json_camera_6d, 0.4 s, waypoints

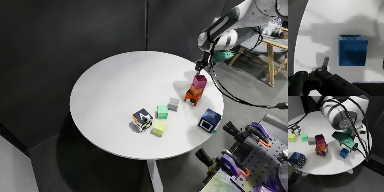R 391 -149 992, -1 71 70, -89 31 -32, 88. Camera 676, 1 -71 -70
{"arm": {"position": [0.391, -0.149, 0.992], "rotation": [0.446, 0.629, -0.637, -0.895, 0.307, -0.324], "gripper": 0.088}}

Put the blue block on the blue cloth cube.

{"arm": {"position": [0.388, -0.131, 1.028], "rotation": [0.447, 0.629, -0.636, -0.895, 0.310, -0.322], "gripper": 0.088}}
